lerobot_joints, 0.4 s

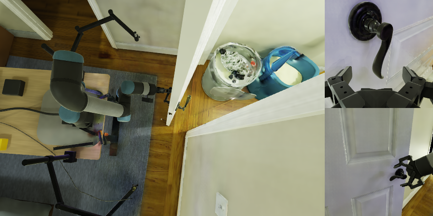R joints -177 -69 132 -208 -85 106, 578 183 156, 80 13 -58, -59 24 -77, 85. Camera 564 -143 1323, -1 18 -98, 100 5 0
{"j1.pos": -177.4, "j2.pos": -68.8, "j3.pos": 132.4, "j4.pos": -207.7, "j5.pos": -84.6, "j6.pos": 105.8, "grip.pos": 100}

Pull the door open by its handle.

{"j1.pos": -177.2, "j2.pos": -67.2, "j3.pos": 131.2, "j4.pos": -208.4, "j5.pos": -84.9, "j6.pos": 106.0, "grip.pos": 95}
